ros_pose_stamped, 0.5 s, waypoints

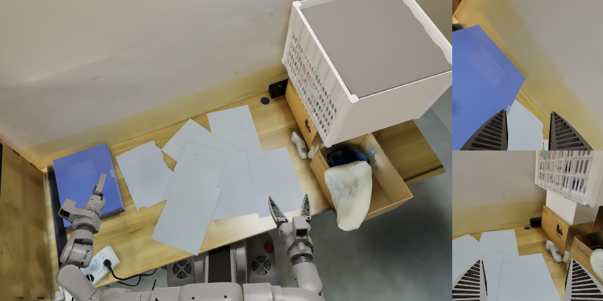R 355 -253 261, 92 2 -38, 2 -100 1, 119. L 462 453 190, 87 7 -48, 44 -54 72, 61. Camera -8 -46 1428, 43 0 -90, -3 -100 -2
right_pose: {position: {x: 0.3546, y: -0.2533, z: 0.2607}, orientation: {x: -0.831, y: -0.012, z: -0.556, w: 0.005}}
right_gripper: {position: 0.1187}
left_pose: {position: {x: 0.4623, y: 0.4528, z: 0.1902}, orientation: {x: 0.747, y: 0.429, z: 0.460, w: 0.216}}
left_gripper: {position: 0.0613}

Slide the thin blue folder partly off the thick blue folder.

right_gripper: {position: 0.1186}
left_pose: {position: {x: 0.4970, y: 0.5208, z: 0.1463}, orientation: {x: 0.576, y: 0.667, z: 0.394, w: 0.261}}
left_gripper: {position: 0.0624}
